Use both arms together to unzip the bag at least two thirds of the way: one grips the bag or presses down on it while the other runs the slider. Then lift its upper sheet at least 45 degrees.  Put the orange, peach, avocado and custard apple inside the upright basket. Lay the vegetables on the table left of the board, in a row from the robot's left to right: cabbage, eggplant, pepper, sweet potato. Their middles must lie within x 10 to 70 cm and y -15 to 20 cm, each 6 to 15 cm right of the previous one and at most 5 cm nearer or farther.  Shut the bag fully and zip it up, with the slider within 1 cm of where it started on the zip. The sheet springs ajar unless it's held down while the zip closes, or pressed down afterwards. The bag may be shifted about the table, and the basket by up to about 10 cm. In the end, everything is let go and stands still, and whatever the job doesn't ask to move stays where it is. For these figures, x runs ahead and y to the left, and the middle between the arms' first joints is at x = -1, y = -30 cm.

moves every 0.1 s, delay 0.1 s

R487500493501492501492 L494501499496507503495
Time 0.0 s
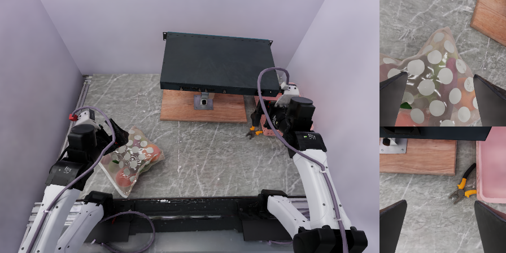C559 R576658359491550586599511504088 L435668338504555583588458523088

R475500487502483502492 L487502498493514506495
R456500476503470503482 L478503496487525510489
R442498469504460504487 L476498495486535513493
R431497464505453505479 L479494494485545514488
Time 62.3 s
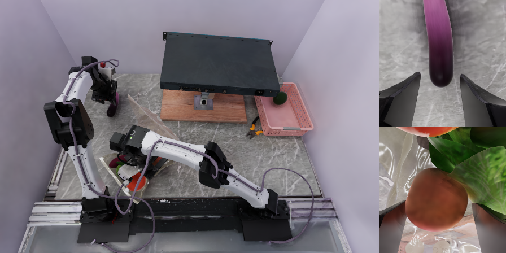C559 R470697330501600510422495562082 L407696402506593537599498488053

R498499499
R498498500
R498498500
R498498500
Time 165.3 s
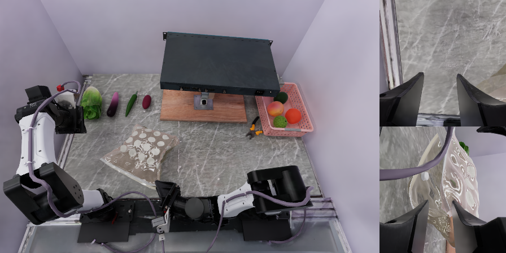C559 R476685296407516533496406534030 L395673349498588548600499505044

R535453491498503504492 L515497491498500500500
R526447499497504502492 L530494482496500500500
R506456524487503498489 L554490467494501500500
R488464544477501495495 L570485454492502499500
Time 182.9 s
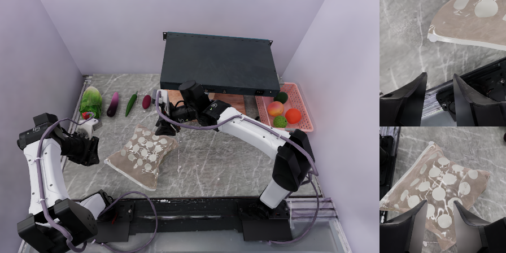C559 R474657341408539495498507600034 L416678321529590533591486461035

hold
hold
hold
hold
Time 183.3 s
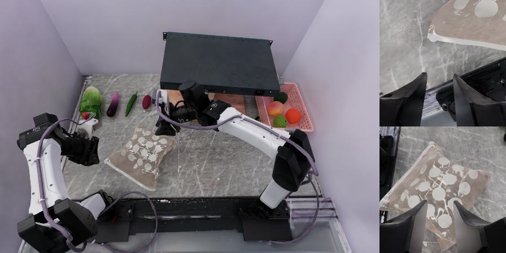C559 R474657341408539495498507600034 L416678321529590533591486461035

done
